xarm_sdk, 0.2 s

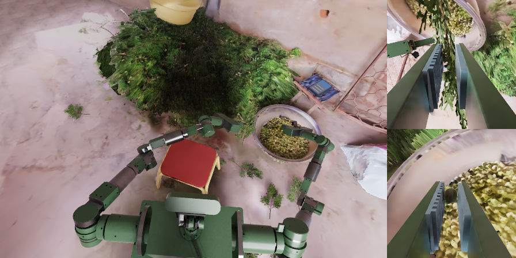R 716 -559 221, 70 35 -62, 25 -94 -25, 13. L 629 -244 338, 35 -76 -55, 73 59 -35, 12. Camera -128 -4 1405, 55 2 -84, 7 -100 2
right.set_servo_cartesian([716.0, -558.9, 221.5, -157.8, -47.7, -2.1])
right.set_gripper_position(124)
left.set_servo_cartesian([628.6, -244.2, 338.4, -147.2, 49.2, 155.1])
left.set_gripper_position(118)

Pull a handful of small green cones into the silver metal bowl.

right.set_servo_cartesian([732.6, -596.8, 168.9, -163.0, -48.2, 0.8])
right.set_gripper_position(0)
left.set_servo_cartesian([628.6, -244.2, 338.1, -147.3, 49.3, 155.1])
left.set_gripper_position(0)
